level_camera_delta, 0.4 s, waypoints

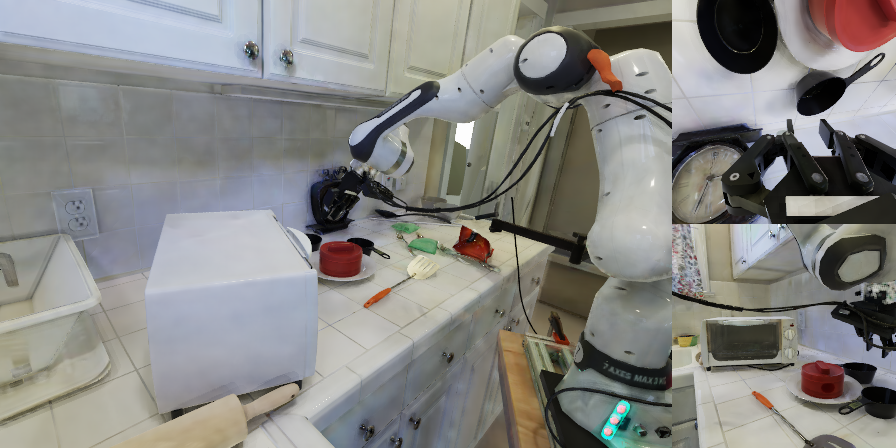R -3 296 1027, -51 85 15, -63 -25 -73, 40. Camera 417, 2 30 95, 100 -6 0

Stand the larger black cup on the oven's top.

R496501508502498501499
